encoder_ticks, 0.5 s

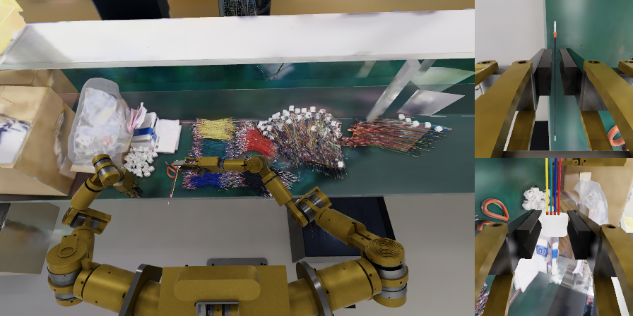R joints -49 101 74 -58 54 54 -150, 486 237 190, 20 91 -37, 2 38 93, 28. L joints 40 53 -56 -101 -59 122 -144, 405 468 36, 1 0 -100, 100 -1 1, 9. Camera -14 -48 1226, 46 2 -89, -1 -100 -2
1490,3194,2887,1382,2658,2659,345,28,2507,2652,1408,898,1377,3433,410,9

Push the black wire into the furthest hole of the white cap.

1490,3196,2885,1378,2655,2662,353,0,2526,2652,1408,900,1390,3415,418,10
